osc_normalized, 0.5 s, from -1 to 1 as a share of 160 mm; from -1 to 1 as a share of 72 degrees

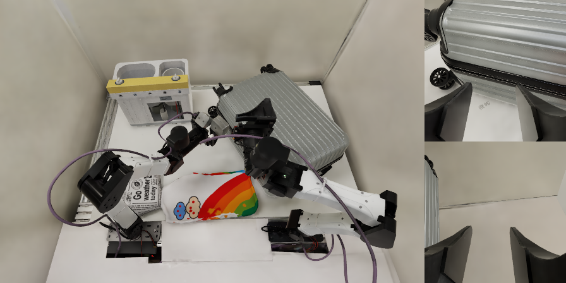R 252 -142 443, 100 2 9, -9 -10 99, 45. L 363 -10 202, 72 -70 -2, -70 -72 -1, 49. Camera -174 -17 949, 53 2 -85, 1 -100 -2

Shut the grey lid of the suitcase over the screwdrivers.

[-0.001, -0.002, 0.002, 0.000, 0.000, 0.000, -0.04, -0.037, 0.035, 0.032, 0.001, -0.002, 0.003, -0.16]
